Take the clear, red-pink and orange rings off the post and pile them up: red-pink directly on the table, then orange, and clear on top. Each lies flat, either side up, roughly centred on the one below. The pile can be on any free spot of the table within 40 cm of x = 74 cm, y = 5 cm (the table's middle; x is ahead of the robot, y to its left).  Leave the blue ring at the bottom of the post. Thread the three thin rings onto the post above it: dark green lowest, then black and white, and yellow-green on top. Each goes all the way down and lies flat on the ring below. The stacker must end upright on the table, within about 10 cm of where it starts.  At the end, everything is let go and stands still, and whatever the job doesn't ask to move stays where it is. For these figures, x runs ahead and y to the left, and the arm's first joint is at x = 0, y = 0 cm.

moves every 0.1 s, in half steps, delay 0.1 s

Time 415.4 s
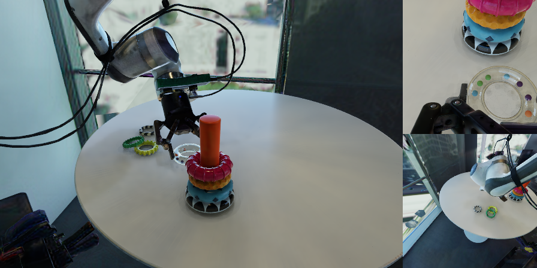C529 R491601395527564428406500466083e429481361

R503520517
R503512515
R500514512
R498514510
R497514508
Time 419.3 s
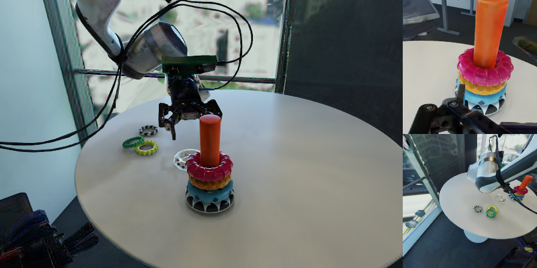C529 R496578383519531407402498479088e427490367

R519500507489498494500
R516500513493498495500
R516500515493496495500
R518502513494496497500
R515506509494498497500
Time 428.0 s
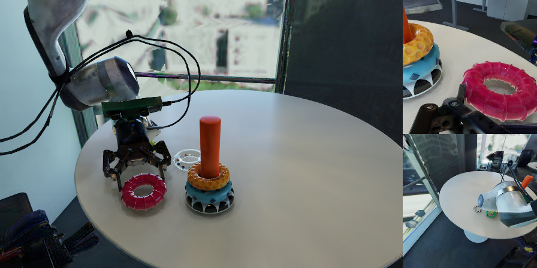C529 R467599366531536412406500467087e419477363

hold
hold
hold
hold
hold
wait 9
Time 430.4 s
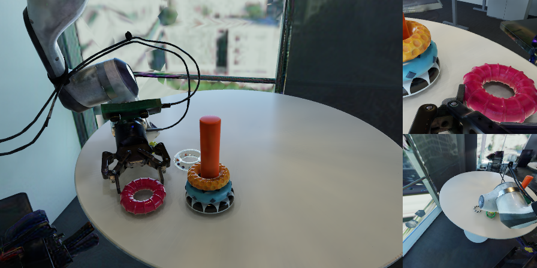C529 R466600365531536412406499467088e419477363

R499508528
R493492552
R523468567512500502500
R554444573519502505500
R590428563527502511500
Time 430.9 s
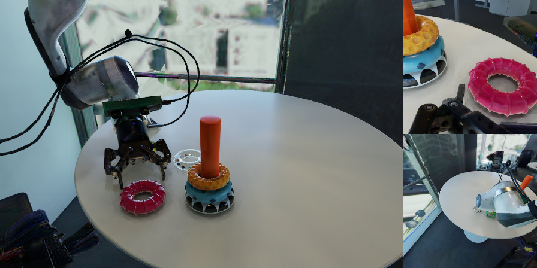C529 R468600371532539413406500466088e419477363

R615418549532504514500
R628420537534502514500
R627426527536502515500
R604442520530500513500
R582454519525500510500
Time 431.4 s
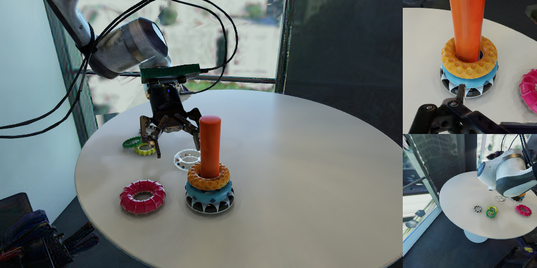C529 R491585380527559424406501467088e422470355

R544474514515500509500
R518490511507498505500
R501500508
R497502508
R497502506
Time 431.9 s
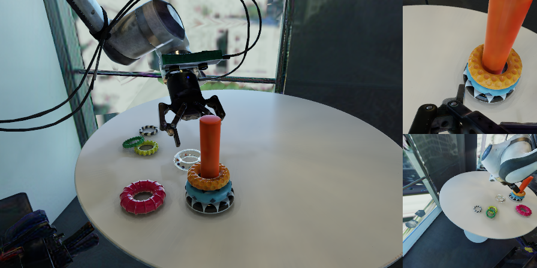C529 R497582381526564427406501467088e424468351

R497502504
R497502504
R497502504
hold
hold
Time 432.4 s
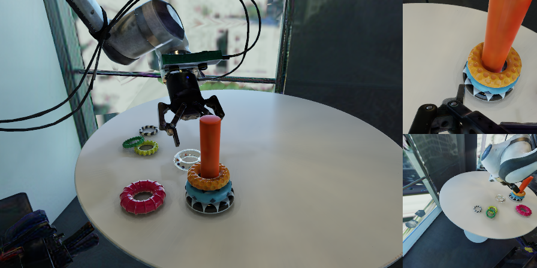C529 R497582382526564428406500467088e424468351

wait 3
R508518477
R514538456
R519552436
R522558425
R526544421
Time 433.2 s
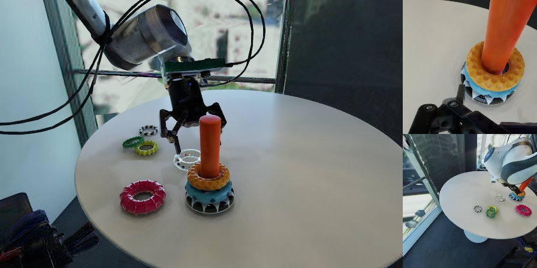C529 R498588376523565428405498468088e426468350

R527526426
R520512447499498496500
R512502466499496494500
R507494481499496494500
R504490487497496493500
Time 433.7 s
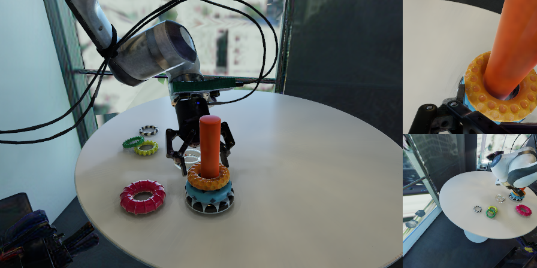C529 R501592368522566428405497469088e429468348

R504488489497496493500
R504488489497496493500
R504488489497496493500
R502490490499496494500
R499492494499498496460
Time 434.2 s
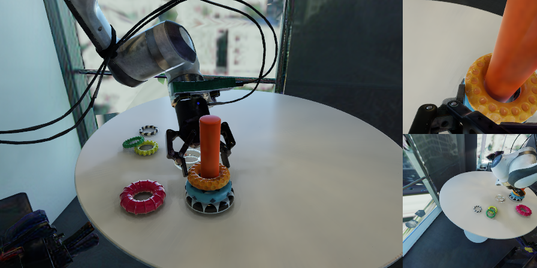C529 R502592367524565428405498468088e428468348

R498494498501498496460
R498496500500500498463
R500500500500500498471
R502472500500500500471
R502442500500500500471
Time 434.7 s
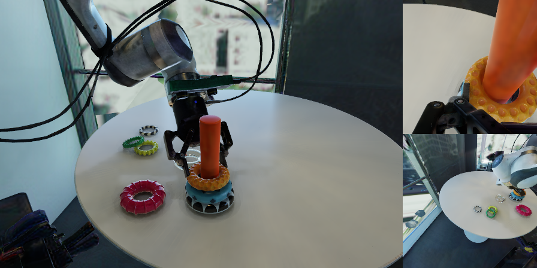C529 R501591366525564428406500467078e427466347

R502406500
R498376498
R494362497
R489360496497500506490
R485364495499500508490
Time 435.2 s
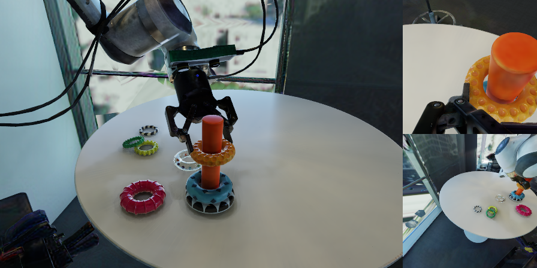C529 R504571367528564428406504466078e421459341

R482368497499502508490
R480370498498502510490
R480370500498502510490
R455374504500502510490
R430380506500502510490
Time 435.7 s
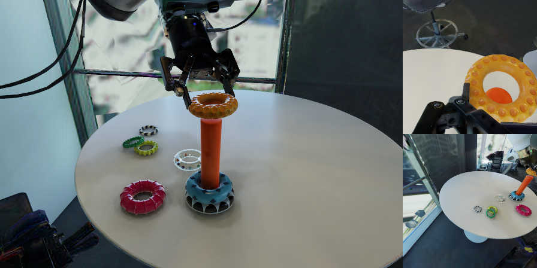C529 R502546365529563428406504466078e413452332

R395448506500502510490
R369514503500502510490
R370590497498502510490
R382634491497502508490
R404660493499502506490
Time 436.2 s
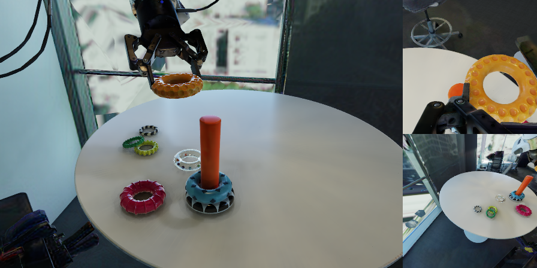C529 R483547366527564428406502466078e406448328

R419668496
R433668502501504504490
R440666508501506504490
R451654512499506504490
R461644513499506504490
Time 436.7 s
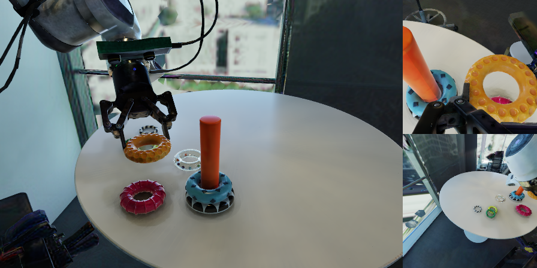C529 R471575363527564429406501465078e409451334

R477616516
R491592517
R501556518
R507530519
R510512522
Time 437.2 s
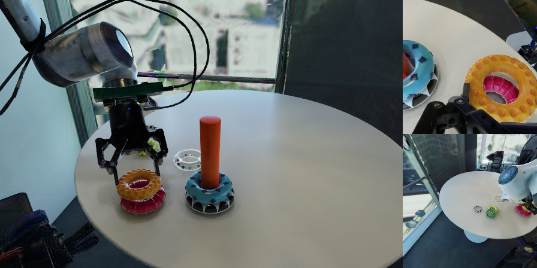C529 R466594362525564428406500467078e414457343

R512504522
R512504522
R510504522
R509506518
R506506511
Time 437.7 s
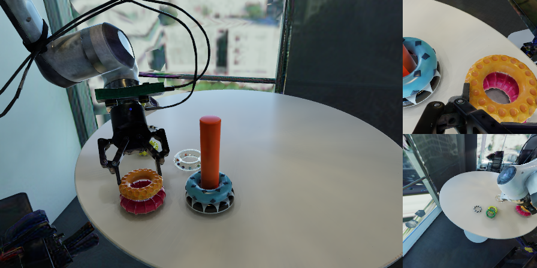C529 R467594364526565429406501467078e415458344

R501504504
hold
R499496496
R499494496
R498494498
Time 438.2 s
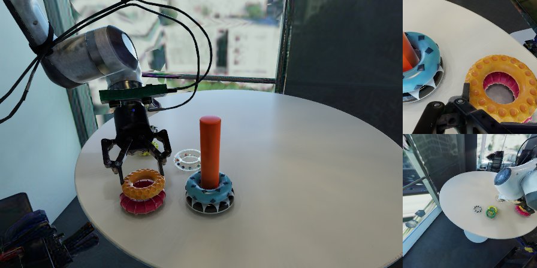C529 R468595365525564428405500468078e416459345

R498496498
R498496498
R498496498
R498496498
R498496498
R498496498
R498496498
R498496498
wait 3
R496500497
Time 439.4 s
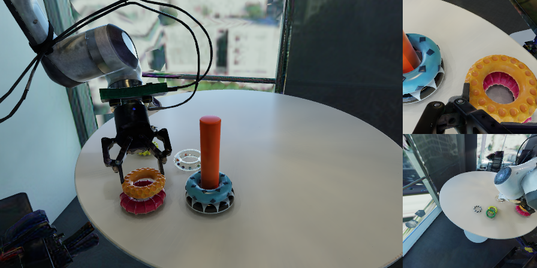C529 R468594365525564428405500467078e416459345

R496502497
hold
hold
hold
hold
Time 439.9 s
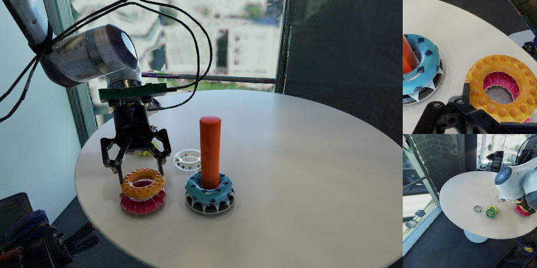C529 R467594365525564427406500467078e416459345

hold
R497506504
R495514505
R495522505
R497532506
R497532506500500500514
R499530506500500498510
R501526506500500498510
R503522509
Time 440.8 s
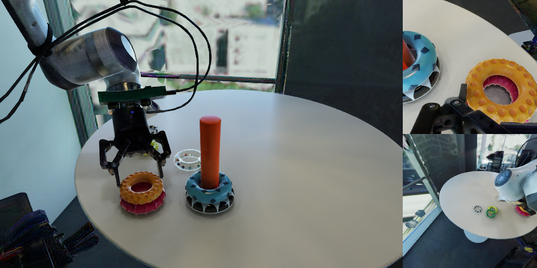C529 R467596364524564427406498467088e416459345

R497502528
R492484545
R502468580514500500491
R514456606523502506491
R539458625538504513479
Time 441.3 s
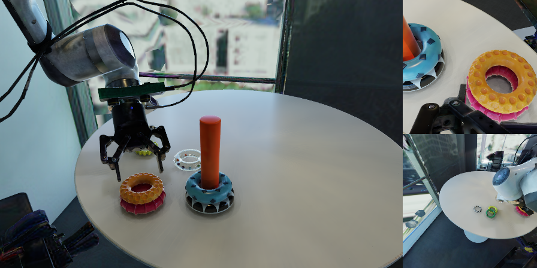C529 R466594372525568431406500466078e416459345

R560468632551502519485
R575486625557502522474
R581498614557502524484
R569508593549502521480
R555512579542500518487
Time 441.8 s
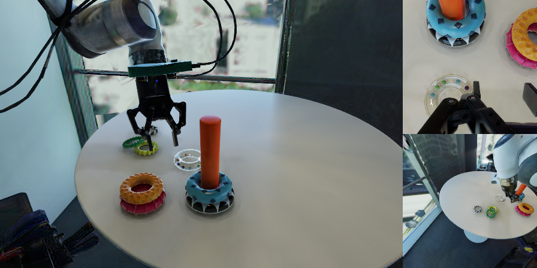C529 R479589394516589458406501467048e418457341

R531514554526500513495
R514516537513500508500
R504516525505500505500
R500518520
R501516518
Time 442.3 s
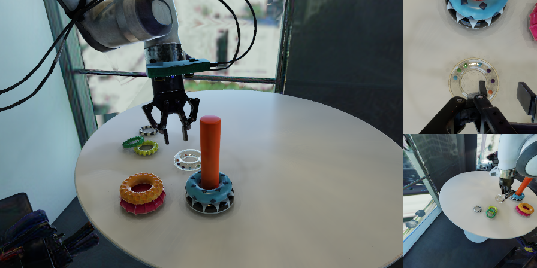C529 R482589399513593467406501467043e420458339

R503516517
R504514513
R505510509
R503506505
hold
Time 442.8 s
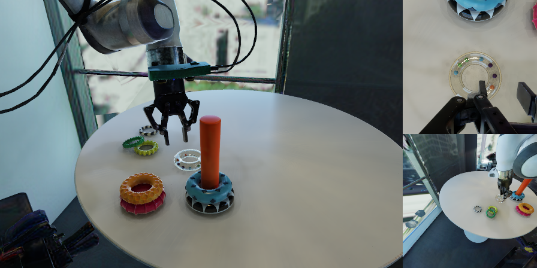C529 R482591401512594468405500467043e422459341

hold
R500496498
R498496498
R498496498
R498496498
R498496498
R498496498
R498496498
R498496498
R498496498
R498496498
R498498498
R499498496
R499498496
R497498495
R497500495
R497500495
R497500495
R498528489
R499556482
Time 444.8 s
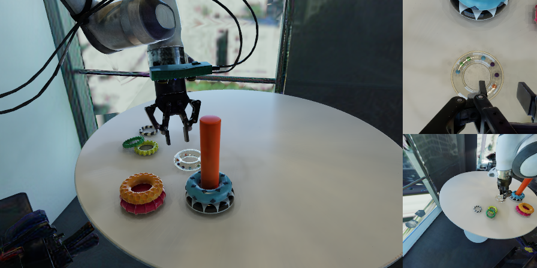C529 R483591401511594468406500467043e422460341

R502580478
R509596481
R514582488
R519560497
R518536503
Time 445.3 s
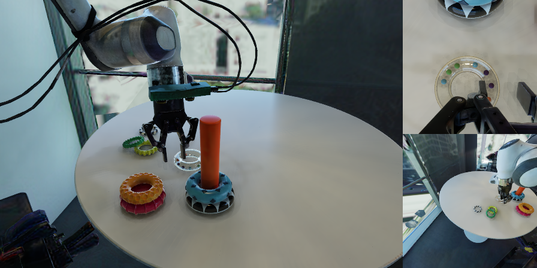C529 R481603397508594468406497467043e425462343

R519520507501500494500
R519514507501500492500
R519512507499500492500
R519510507499500494460
R519508507499500494460
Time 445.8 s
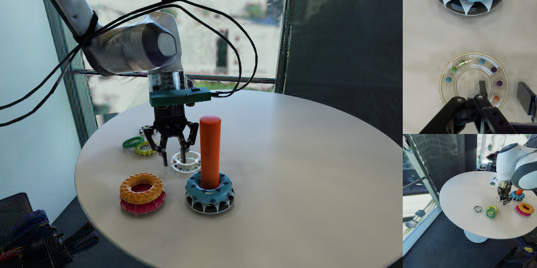C529 R481604397509594468406497467041e426463343

R517508507501500494461
R517508507501500494470
R515508507499500494477
R515508505499500494477
R510480500499500496477
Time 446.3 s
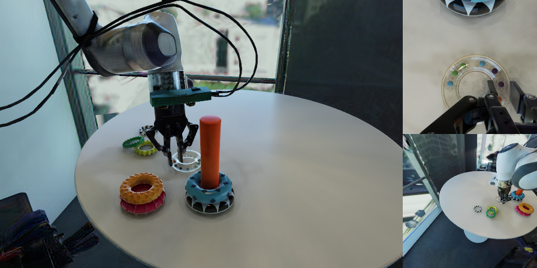C529 R481604397509594468406498467023e425462343

R503450492
R484412467
R464378439
R436364401
R411362374
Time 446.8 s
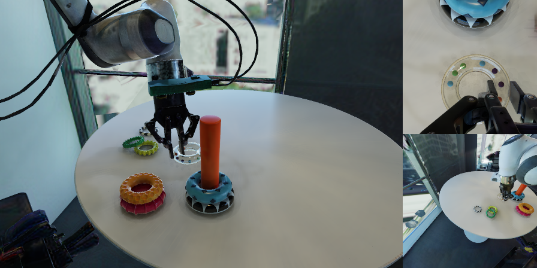C529 R482595394512594468406501467023e421458338

R390396351
R379430336
R387486348
R401530371
R431552417
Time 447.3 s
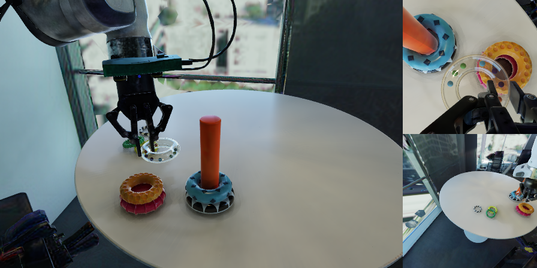C529 R467582371512593466405500467023e404446320

R460558452
R484538477
R497518491
R504506499
R506502501
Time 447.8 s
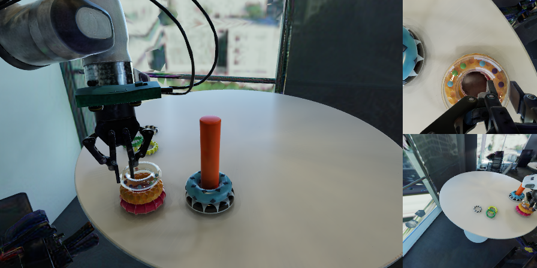C529 R460590362510594467406499467023e401445317

R506500501
R504500499
hold
hold
hold
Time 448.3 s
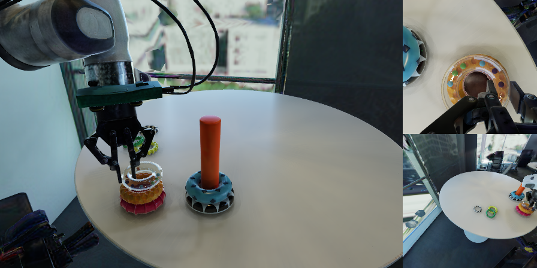C529 R460589362511594467406499467023e401445317

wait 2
R499512504
R501524506
R499524506500500500520
R499518504500502500520
R500510502500502500520
R502504502500500500512
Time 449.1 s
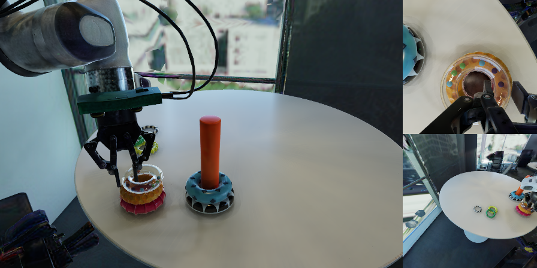C529 R460592363511594468406500467035e402445319

R500470512
R496440524
R486408558493498495500
R470386590483496491500
R452398632473494483511
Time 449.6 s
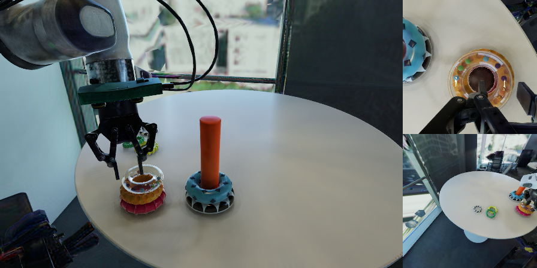C529 R461585368515593466406502466043e401446320

R441422658463494479511
R441468674456494474515
R449512682450494471507
R457554685448496471513
R461582686446498472507
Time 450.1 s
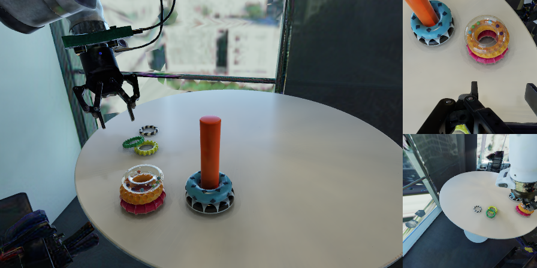C529 R450574397535578448410512457063e403454337

R464596679446500472511
R465598673448500472507
R470586645456502476508
R476570626465502478500
R487536587478506486500
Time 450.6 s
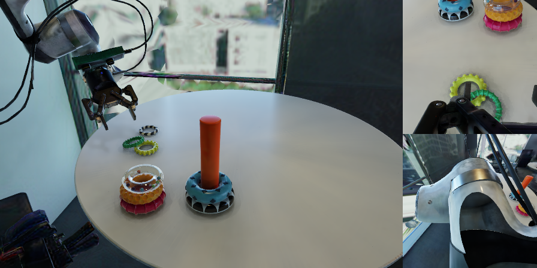C529 R444589421549555433415514449076e408480369

R491512549485506493500
R496496524490506498500
R498486510491504503500
R497484504491502503500
R492486499491502503500
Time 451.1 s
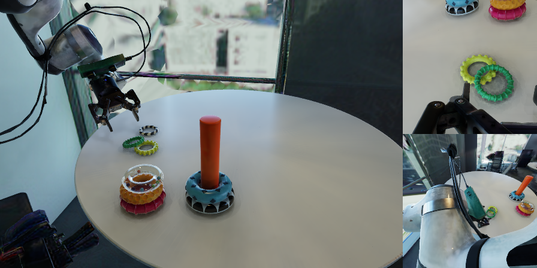C529 R444593430551549429415516450077e405497379

R490492498493502503500
R490500498
R491504496
R493504495
R497502495
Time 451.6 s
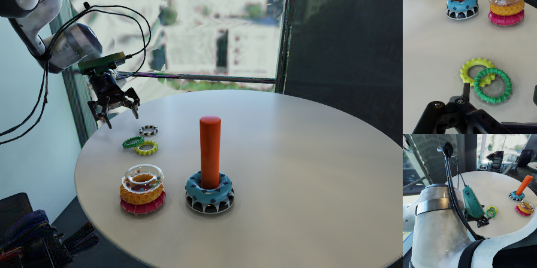C529 R443592430550547427415514450077e404498380

hold
hold
hold
hold
hold
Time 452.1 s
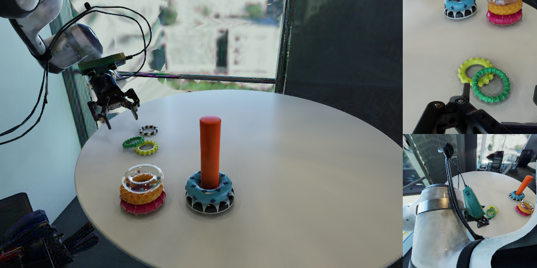C529 R443592430550547427414514451077e404499380

R511512486
R521524473498500498500
R532540459
R539552450499498496500
R539556450
R537552452501498494500
R526538466503496494500
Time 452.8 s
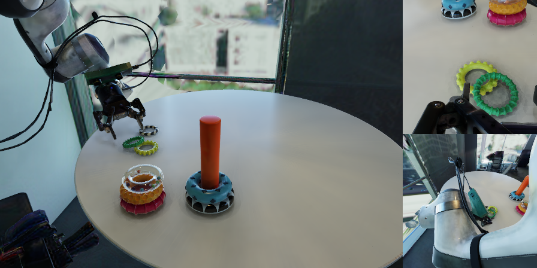C529 R448599422548545425413512452077e407499379

R518526481503496492500
R510516492505494493500
R506510499505494495500
R506508501505494495500
R508506501505494495500
